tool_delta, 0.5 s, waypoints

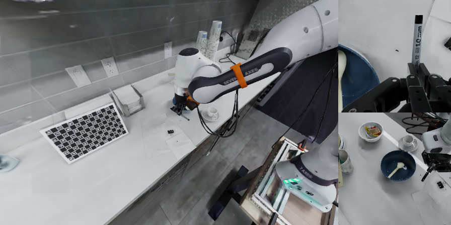R 67 501 452, -1 100 6, -66 4 -75, 10. Camera 601, 1 74 67, 100 -1 0

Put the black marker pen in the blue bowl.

R460392503496526495491
